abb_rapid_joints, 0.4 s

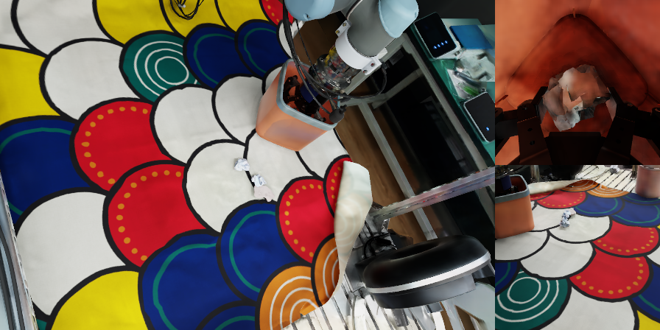R joints 15 -77 103 -114 -90 -83, 495 243 23, 0 -1 -100, 99 15 0, 67. Camera 773 -317 659, -24 50 -83, 39 83 39
MoveAbsJ [14.7,-77.1,103.1,-113.7,-90.3,-83.0], vmax, fine, tool0;
g_MoveTo 67.4;

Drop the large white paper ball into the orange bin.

MoveAbsJ [14.7,-77.8,102.0,-112.0,-90.3,-82.7], vmax, fine, tool0;
g_MoveTo 68.5;
